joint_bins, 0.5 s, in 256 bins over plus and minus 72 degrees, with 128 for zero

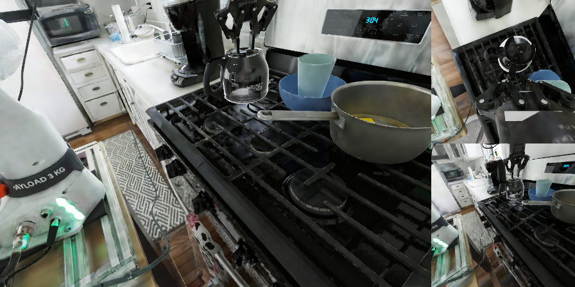R joints -17 -9 7 -136 27 130 86, 507 -19 218, 15 31 -94, 93 -37 2, 34. Camera 152 -463 356, 36 70 -61, 83 -54 -13

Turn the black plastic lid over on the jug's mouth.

132 124 117 117 161 135 71 98
